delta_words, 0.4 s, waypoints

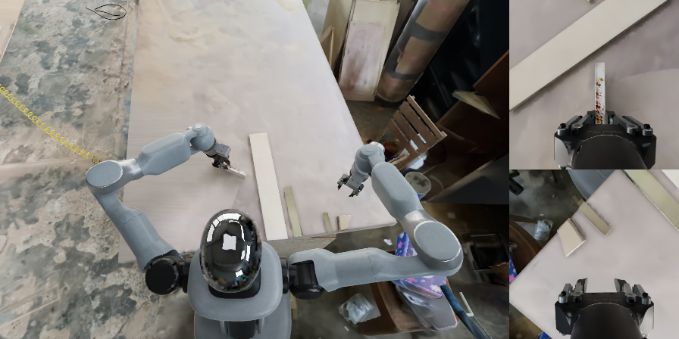R 408 1087 457, 1 100 0, -79 0 61, 50. L -110 1127 601, 27 96 8, -40 18 -90, 18. Camera 1996, 1 89 46, 100 -1 0

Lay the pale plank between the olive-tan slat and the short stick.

R right 0 tipaway 0 open 1 L right 133 up 23 near 78 tipaway 13 cw 21 tipright 9 close 18
